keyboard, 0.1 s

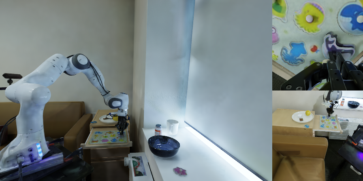R -126 511 1091, -7 100 -5, 75 8 66, 11. Camera 506, 0 13 99, 100 0 0

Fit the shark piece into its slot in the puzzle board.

> x11
